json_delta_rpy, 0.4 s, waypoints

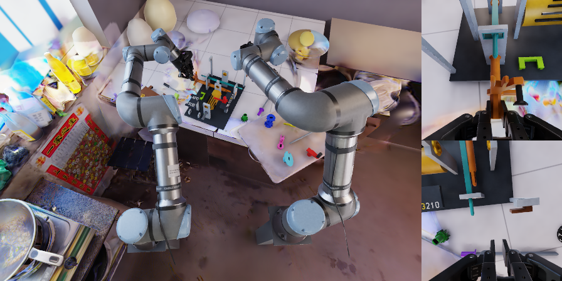R 715 -231 153, 1 -1 -100, 84 -55 1, 15. L 841 106 50, -14 -48 -87, -88 45 -11, 18. Camera -122 18 1068, 47 0 -89, -4 -100 -2

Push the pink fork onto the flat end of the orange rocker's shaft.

{"right": {"position": {"x": 0.0, "y": -0.1, "z": -0.2}}, "left": {"position": {"x": -3.4, "y": -6.3, "z": -2.6}, "rotation": {"roll": 0.7, "pitch": 1.4, "yaw": 0.0}, "grip": 0.00}}
